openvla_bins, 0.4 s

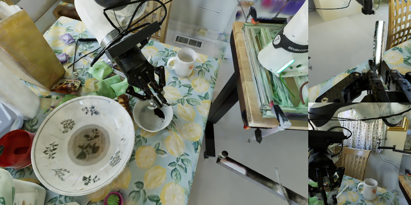R 19 0 464, 58 81 7, -77 58 -26, 15. Camera 621, 1 -45 -89

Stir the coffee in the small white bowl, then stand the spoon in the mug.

126 131 133 125 130 126 0
